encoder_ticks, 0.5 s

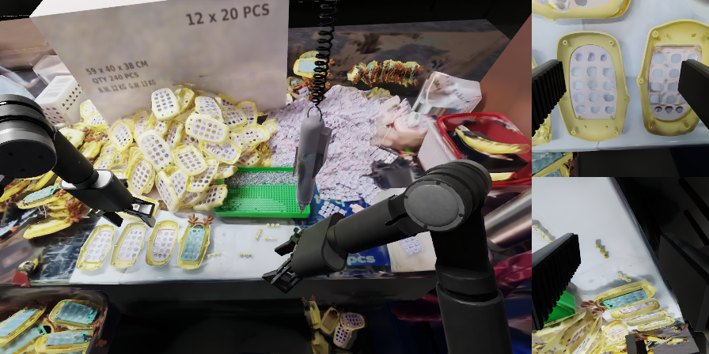R joints -69 95 74 -107 31 113 147, 404 -26 83, 5 49 -87, -92 37 16, 54. L joints -125 -78 134 -101 -36 116 -52, 498 308 60, 1 0 -100, 0 -100 0, 73. Camera 262 -34 597, 57 5 -82, 4 -100 -4
1267,3132,2887,833,2399,3332,3726,54,621,1164,3573,899,1643,3370,1460,73

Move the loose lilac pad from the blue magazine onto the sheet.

1375,3091,2884,867,2263,3537,3727,57,625,1166,3573,896,1645,3367,1460,75
